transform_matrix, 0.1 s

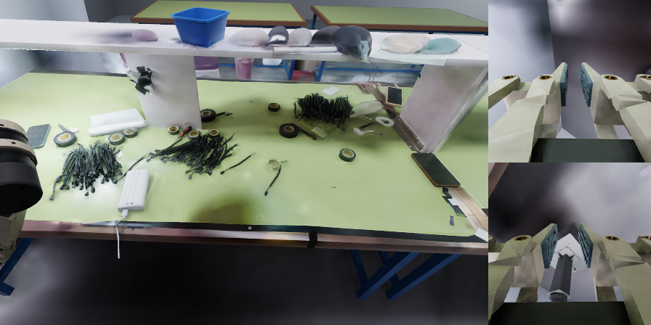R 489 -496 152, -10 20 -97, -61 -78 -10, 25. L 505 501 132, -23 52 -82, 3 -84 -54, 14. Base. Head 0 42. Camera 339 3 590, 72 1 -69, 3 -100 2
right matrix: 0.785 -0.612 -0.096 0.489 -0.586 -0.784 0.203 -0.496 -0.200 -0.103 -0.974 0.152; gripper: 0.025
left matrix: 0.973 0.031 -0.230 0.505 0.149 -0.842 0.519 0.501 -0.177 -0.539 -0.824 0.132; gripper: 0.014
base: 0.000 0.000 0.000
head: 0.001 0.738

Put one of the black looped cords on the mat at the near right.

right matrix: 0.785 -0.611 -0.096 0.489 -0.586 -0.785 0.203 -0.496 -0.200 -0.103 -0.974 0.152; gripper: 0.024
left gripper: 0.013
base: 0.008 0.005 0.001
head: 0.000 0.737
